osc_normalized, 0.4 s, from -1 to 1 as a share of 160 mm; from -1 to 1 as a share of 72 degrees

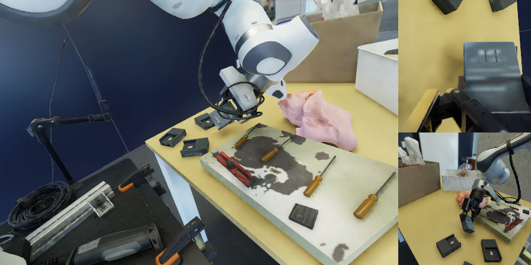R 671 140 74, -25 68 -70, 8 73 68, 66. Camera 294 -361 377, 39 78 -49, 81 -55 -22

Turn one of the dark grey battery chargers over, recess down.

[0.000, -0.001, -0.009, -0.163, 0.439, -0.460, 0.39]
